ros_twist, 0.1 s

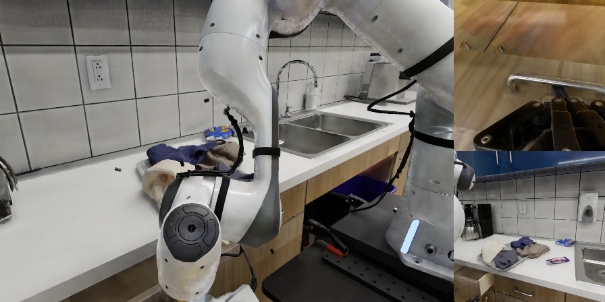R 293 402 -113, 44 -20 -87, -1 97 -23, 0. Camera -122 649 397, 71 -63 -32, -67 -75 0

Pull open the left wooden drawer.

twist: {linear: {x: -0.115, y: 0.000, z: -0.001}, angular: {x: 0.07, y: 0.13, z: -0.02}}
gripper: {position: 0.000}
